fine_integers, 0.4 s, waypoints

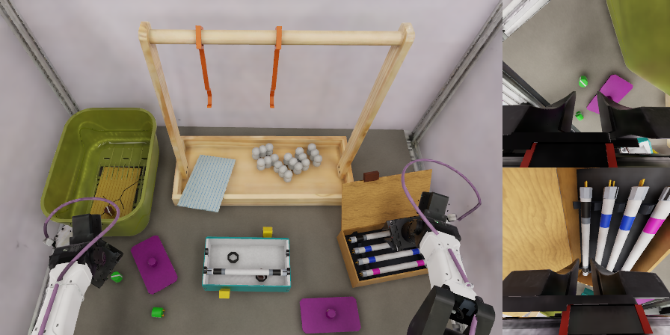R 357 -400 80, 36 -11 -93, -93 -18 -34, 25. L 249 372 92, 22 30 -93, 88 -47 5, 46. Camera 4 -2 1050, 50 0 -86, 1 -100 1
35734,-40034,8041,-22373,19110,-5214,2505,24901,37247,9211,-25196,-15277,-5270,4569

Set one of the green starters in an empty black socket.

35728,-40034,8041,-22376,19108,-5216,2491,24271,37801,7315,-24825,-15055,-4814,4608
